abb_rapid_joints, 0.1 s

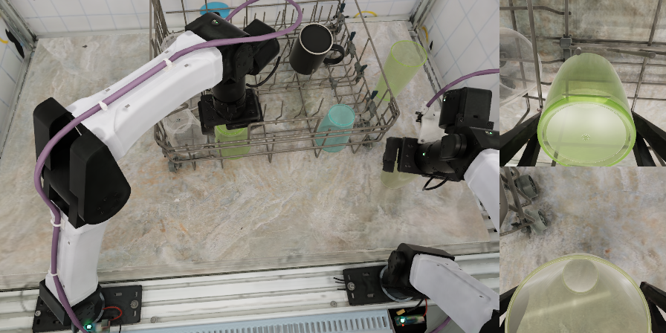R joints -14 61 39 -44 0 -1, 231 -365 85, 39 -10 -91, -24 -97 1, 96. L joints -46 125 120 -81 -3 -50, 314 4 122, 8 0 -100, 11 -99 0, 70. Camera -48 -4 686, 44 -4 -90, -8 -100 0
T_ROB_R: MoveAbsJ [-14.4,60.7,38.8,-44.1,-0.3,-0.8], vmax, fine, tool0;
T_ROB_R: g_MoveTo 95.6;
T_ROB_L: MoveAbsJ [-46.1,125.2,119.6,-81.2,-3.2,-50.5], vmax, fine, tool0;
T_ROB_L: g_MoveTo 70.1;

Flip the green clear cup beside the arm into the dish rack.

T_ROB_R: MoveAbsJ [-14.3,61.3,38.8,-43.6,-0.9,-0.9], vmax, fine, tool0;
T_ROB_R: g_MoveTo 55.3;
T_ROB_L: MoveAbsJ [-46.5,126.2,118.4,-80.3,-4.0,-51.8], vmax, fine, tool0;
T_ROB_L: g_MoveTo 86.4;
